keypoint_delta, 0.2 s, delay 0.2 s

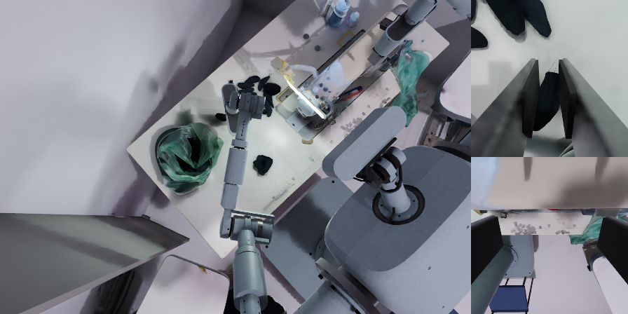R 438 1000 490, 1 100 1, 74 -1 67, 88. L -14 1261 363, -3 99 14, 19 14 -97, 17. Camera 1312, 0 99 17, 100 0 0

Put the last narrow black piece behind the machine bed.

R500500500500500500500500500 L504501506508498515495498501
